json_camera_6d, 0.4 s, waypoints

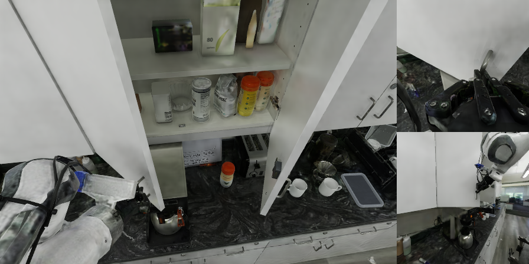R -175 172 625, 15 -13 98, 98 12 -13, 8. Camera 1166, 0 -70 -72
{"arm": {"position": [-0.175, 0.172, 0.625], "rotation": [0.105, -0.983, -0.148, 0.984, 0.125, -0.131], "gripper": 0.008}}

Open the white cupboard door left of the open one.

{"arm": {"position": [-0.177, 0.172, 0.629], "rotation": [0.114, -0.984, -0.135, 0.984, 0.131, -0.123], "gripper": 0.024}}
